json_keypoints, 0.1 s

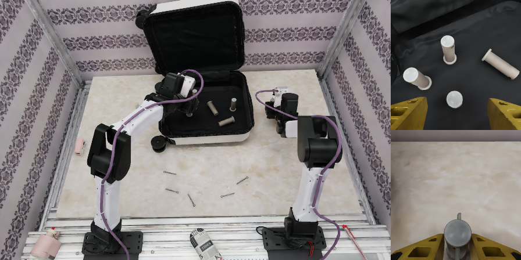R 535 -319 52, 87 6 -50, 5 -100 -3, 20. L 505 43 133, 62 -32 -72, -46 -89 0, 50. Camera -174 -15 977, 54 3 -84, -2 -100 -4
{"right": {"points": [430.9, -325.4, 112.2, 533.7, -298.8, 53.1, 535.6, -338.4, 51.8]}, "left": {"points": [430.7, 81.4, 219.4, 488.6, 11.4, 133.4, 521.1, 73.7, 133.3]}}

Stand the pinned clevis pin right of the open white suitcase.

{"right": {"points": [443.3, -322.7, 110.4, 548.9, -308.4, 54.3, 549.7, -328.3, 54.2]}, "left": {"points": [430.7, 81.2, 219.4, 488.3, 10.9, 133.4, 521.2, 73.7, 133.3]}}
